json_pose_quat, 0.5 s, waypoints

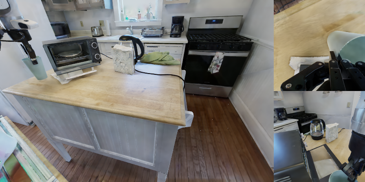R 322 314 145, 3 13 -99, 16 98 13, 3. Camera 93 -506 336, 70 46 -55, 52 -85 -4
{"arm": {"position": [0.322, 0.314, 0.145], "rotation": [0.011, 0.081, 0.995, 0.065], "gripper": 0.003}}

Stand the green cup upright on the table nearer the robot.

{"arm": {"position": [0.315, 0.242, 0.202], "rotation": [0.016, 0.243, 0.968, 0.057], "gripper": 0.000}}
